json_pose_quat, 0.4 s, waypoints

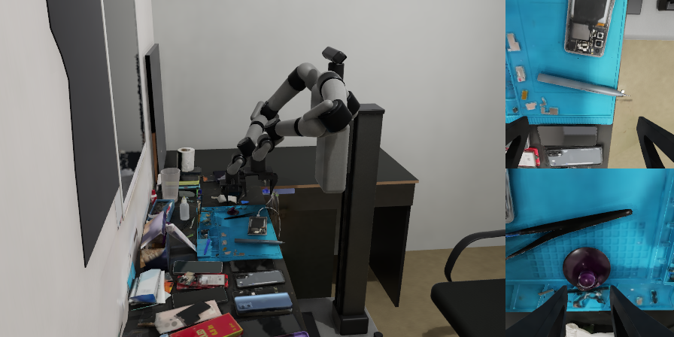R 383 -42 51, 0 0 -100, 100 -1 0, 35. L 302 181 183, -1 0 -100, -100 -1 1, 89. Camera 499 1796 872, -10 -93 -34, -99 11 0
{"right": {"position": [0.383, -0.042, 0.051], "rotation": [0.001, 0.711, 0.703, 0.002], "gripper": 0.035}, "left": {"position": [0.302, 0.181, 0.183], "rotation": [0.003, 0.709, -0.705, -0.006], "gripper": 0.089}}

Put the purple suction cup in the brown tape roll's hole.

{"right": {"position": [0.380, -0.044, 0.030], "rotation": [0.001, 0.712, 0.702, 0.002], "gripper": 0.036}}
